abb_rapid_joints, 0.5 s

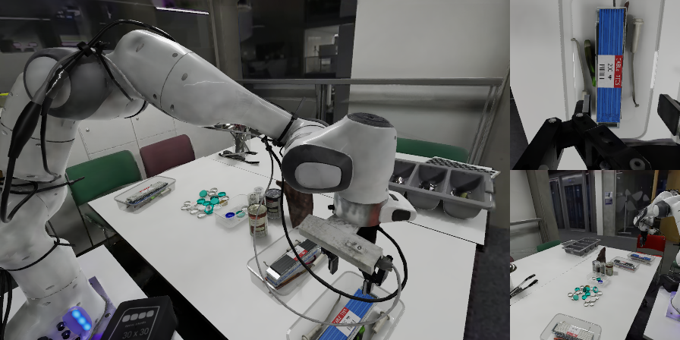R joints -35 33 -20 -93 14 122 -54, 422 -541 188, 0 0 -100, 9 100 0, 69. Camera 27 -674 627, 65 64 -41, 68 -73 -7
MoveAbsJ [-35.5,32.7,-20.0,-92.6,13.9,122.3,-54.3], vmax, fine, tool0;
g_MoveTo 69.1;

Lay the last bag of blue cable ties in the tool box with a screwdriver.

MoveAbsJ [-35.5,33.6,-20.1,-91.3,13.9,121.8,-54.2], vmax, fine, tool0;
g_MoveTo 69.5;
